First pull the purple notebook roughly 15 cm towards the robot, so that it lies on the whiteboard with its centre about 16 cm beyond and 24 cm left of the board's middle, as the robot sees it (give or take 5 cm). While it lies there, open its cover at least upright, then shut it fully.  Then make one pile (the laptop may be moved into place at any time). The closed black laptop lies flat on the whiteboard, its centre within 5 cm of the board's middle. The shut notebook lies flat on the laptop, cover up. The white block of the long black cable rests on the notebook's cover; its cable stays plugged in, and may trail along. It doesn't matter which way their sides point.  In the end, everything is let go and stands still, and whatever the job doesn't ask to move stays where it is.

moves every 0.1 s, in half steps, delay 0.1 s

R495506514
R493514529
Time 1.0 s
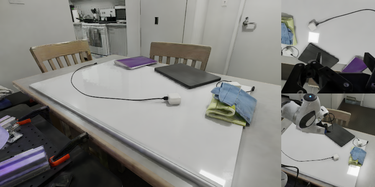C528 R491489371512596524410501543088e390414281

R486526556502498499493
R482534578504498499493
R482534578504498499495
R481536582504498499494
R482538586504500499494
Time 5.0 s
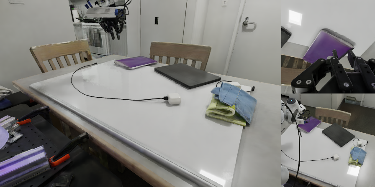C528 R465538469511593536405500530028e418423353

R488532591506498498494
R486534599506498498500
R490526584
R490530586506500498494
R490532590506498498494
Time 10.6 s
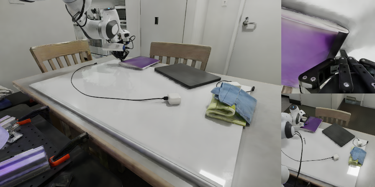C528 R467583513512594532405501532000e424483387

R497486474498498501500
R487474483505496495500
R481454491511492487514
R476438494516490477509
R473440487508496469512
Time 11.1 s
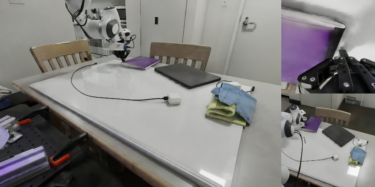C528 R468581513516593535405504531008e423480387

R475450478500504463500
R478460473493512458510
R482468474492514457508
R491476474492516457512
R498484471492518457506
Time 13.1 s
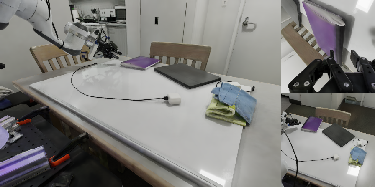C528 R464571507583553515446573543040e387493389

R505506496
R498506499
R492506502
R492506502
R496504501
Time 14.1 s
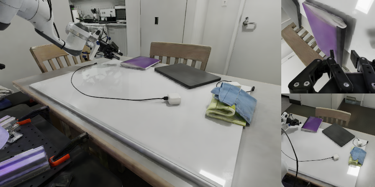C528 R465572507583554514446573542040e389493389

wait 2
R507500502492496502500
R516498506486492502500
R522516504482492497500
R526534503481496491500
R522540498486498487500
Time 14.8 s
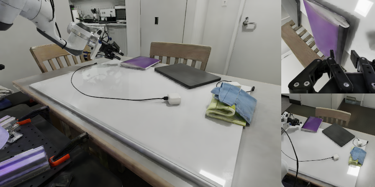C528 R467572507582555513444575536040e391494389

R516544500490498486500e541560499
R513538496492498488500
R513528496495498489500
R519514493499500490500
R523508487500502492500
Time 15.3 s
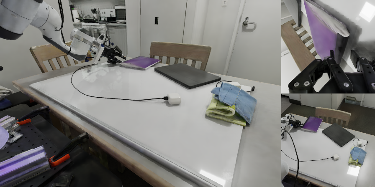C528 R471578506585552511448580529040e397501389

R526508482500502494500
R531510477500502494500
R524510481500502494500
R516510483e496490501
R509510487503502497460e496490501
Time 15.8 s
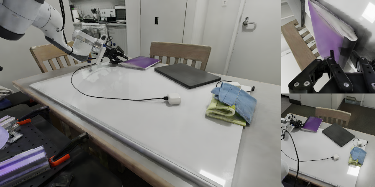C528 R474578505586549510450582528040e398501389

R505510488504502499460
R501508489502502501463
R502500491502502499472
R502500491502502501472
R502500491502502501472
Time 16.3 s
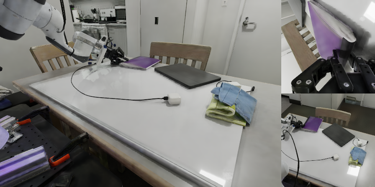C528 R475579505587548510451583528028e398501389

R479494483499502496490
R458488476495504489490
R435488460495504489490e432456496
R419486448495506491490e415442492
R427486445496506493490
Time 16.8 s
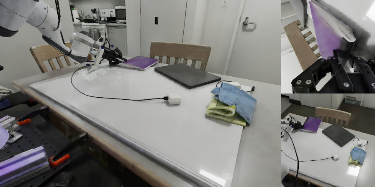C528 R471579502589545510454584527027e393498389

R426488435495508497490
R430488428498508499490
R439488430498508499490
R439490428498508501490
R439490428498506501490
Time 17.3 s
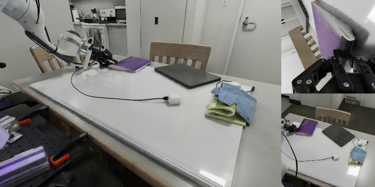C528 R457579492590544508456585528026e379489386

R444490432500506500490
R448490438
R456490446
R467490455501506502490
R500500500500500500490
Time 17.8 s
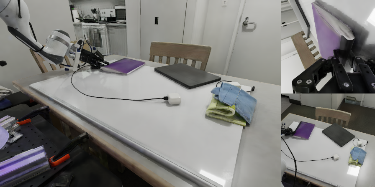C528 R446579483590544506456586527026e369482382

R500500500
R507498509
R507498509
R507498509
R507498509
R507498509
R507498509
R507498509
R507498509
R503492503502504501490
R499486498505510503490
R493484489505512505490
R488484480506514507490
R483482476506516507490
R482482472506518507490
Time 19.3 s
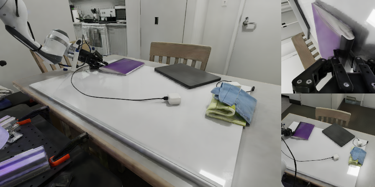C528 R445579481589545505456585528026e368481382

R482484474506516507490
R484486473505516505490
R484486471507516504490
R483488469507516504490
R483488469505516505490
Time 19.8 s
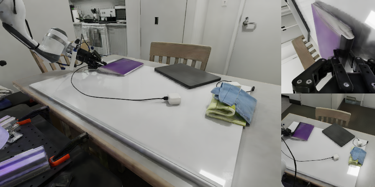C528 R443578479589546503455584530026e367478381

R486488473505516505490
R489488476505516505490
R493488481505514505490
R493490483505514503490
R493490483505512503490
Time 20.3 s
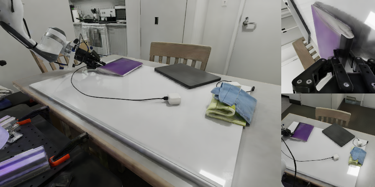C528 R442578477588547502455584532026e366477380

R494490485505512503490
R494490487505510503490
R496492493502506501490
R499494496
hold
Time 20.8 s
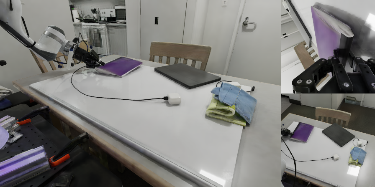C528 R441577475588548499455582536025e366476380

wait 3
R501498504
R499498504
R497498505499500498514
R496498507499500498514
R489494511501500502517
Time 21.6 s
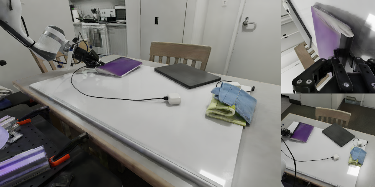C528 R440577475587549498455582536029e366475380

R484490517502498506510
R479478522504496515500
R478468525507496527500
R485458521511494539500
R495450514511492549500
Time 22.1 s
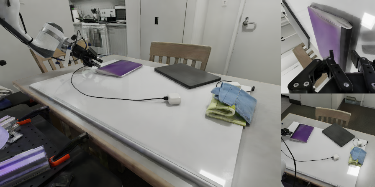C528 R437574477584554500451577541042e367471379

R507452504511490555505
R512456497510490559505
R520460490512490559500
R524462489512488559500
R540468487514488558500
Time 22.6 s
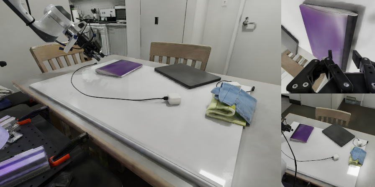C528 R440566478564577507430553548047e378453376

R552472486515488556500
R565476486517488555500
R571478487519486553500
R573482488521486552500
R576482489520486550500
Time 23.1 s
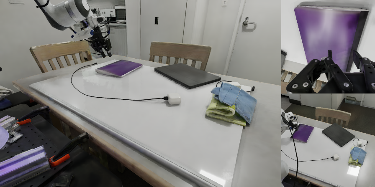C528 R450563475532593516416519551047e401439372

R578486491522488548500
R583490494523488546500
R586498495523490546500
R590506494523490546500
R593514497521490546500
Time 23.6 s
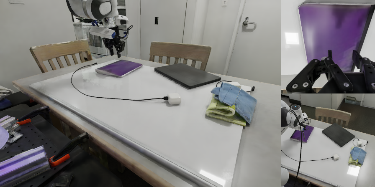C528 R463562470498596528414484549047e427436364

R597520504523492547500
R605530511523494546500
R611540513523494546500
R594538518520496534500
R583540523522496535500
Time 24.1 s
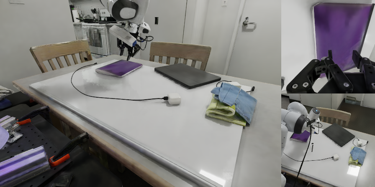C528 R477563465469588537423454544047e448442356

R573540523523496539500
R561540525525496545500
R562542520525498547500
R557550519526500543500
R553556521525502537500
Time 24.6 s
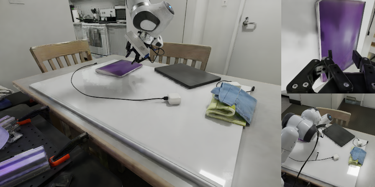C528 R482567465445572543439431538047e461456354

R547554520522502527500
R541550520519502516500
R538544518515502508500
R535538515512502505500
R534532511511502503500
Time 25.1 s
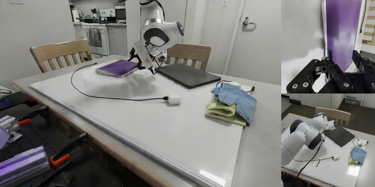C528 R484573467434558548451419532047e468470353

R535534507508502500500
R536538503508504498500
R535540501508502498500
R535536501508502498500
R535532501507502496500
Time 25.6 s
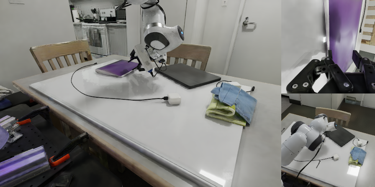C528 R484575468433556549453417531047e469474354

R535528501505502496500
R534524501505502496500
R533524499505502496500
R533524499505502496500
R531524498505502496500
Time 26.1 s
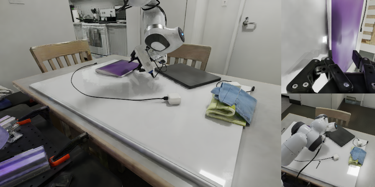C528 R485577469433556550453417530047e469476354

R526518497
R518510497
R512508497
R505508496
R503508497
